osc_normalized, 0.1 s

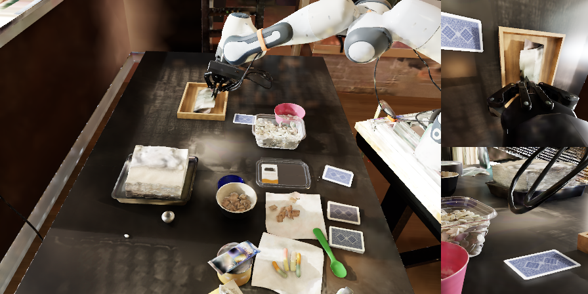R 644 -547 38, 26 -9 -96, 92 -28 28, 9. Camera 901 649 770, -18 -75 -64, -97 23 0

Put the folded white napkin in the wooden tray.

[-0.011, 0.002, -0.011, 0.000, 0.000, 0.000, 0.99]
